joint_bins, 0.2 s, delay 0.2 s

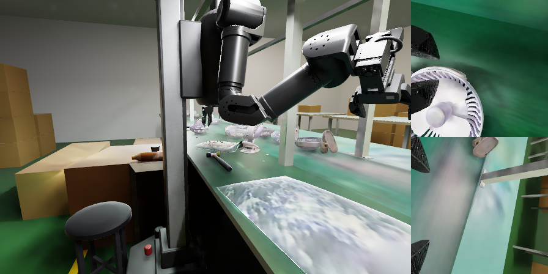R joints 4 -6 -46 -130 32 46 93, 378 -437 210, 75 32 -58, 39 -92 0, 92. L joints 113 77 73 -74 3 -9 -47, 162 746 67, -3 13 -99, -96 -30 -1, 29. Camera -282 -860 264, 26 95 -18, 96 -26 -1

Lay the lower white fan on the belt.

128 128 128 128 128 128 128 255 128 128 128 127 128 130 127 0
